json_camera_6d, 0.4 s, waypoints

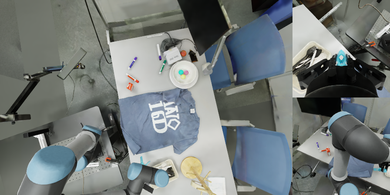R -28 498 903, -36 37 86, -83 -55 -12, 31. Camera 1084, 0 -7 -100
{"arm": {"position": [-0.028, 0.498, 0.903], "rotation": [-0.429, 0.749, -0.504, -0.826, -0.551, -0.116], "gripper": 0.031}}

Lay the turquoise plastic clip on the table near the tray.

{"arm": {"position": [-0.113, 0.586, 0.912], "rotation": [-0.334, 0.942, -0.028, -0.939, -0.335, -0.076], "gripper": 0.000}}
